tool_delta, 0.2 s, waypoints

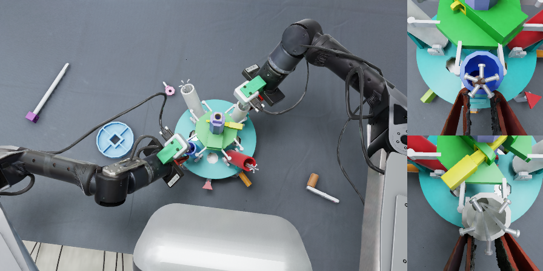R 115 871 323, -39 87 -31, -62 0 79, 16. L -54 886 192, 55 71 43, 62 0 -79, 16. Camera 1027, 0 96 26, 100 0 0

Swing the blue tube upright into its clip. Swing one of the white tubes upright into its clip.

R505500498500500500499 L506500501500501500499
